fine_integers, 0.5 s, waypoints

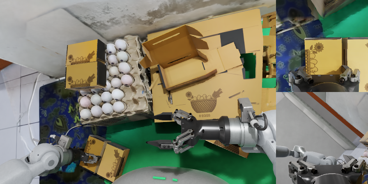R 334 6 417, -7 97 22, 67 21 -71, 97. L 212 413 45, 1 -1 -100, -25 -97 1, 87. Camera 317 -200 974, 18 40 -90, 9 -92 -39
33417,582,41681,-12618,-5499,-5695,9660,21222,41314,4522,31081,-3900,101,8700

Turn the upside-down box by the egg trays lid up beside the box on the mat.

33405,572,41614,-12632,-5523,-5692,9660,21229,41308,4493,31145,-3875,65,8334
